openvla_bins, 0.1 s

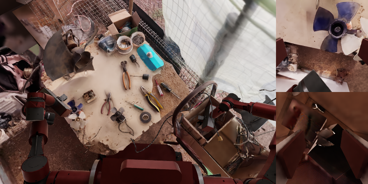R 428 217 1288, -17 48 86, 31 -80 51, 46. L -398 71 1010, -1 19 98, 74 66 -12, 92. Camera 1106, 2 -40 -92

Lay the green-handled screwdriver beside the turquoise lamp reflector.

128 115 114 136 121 116 124 128 128 128 128 128 128 254
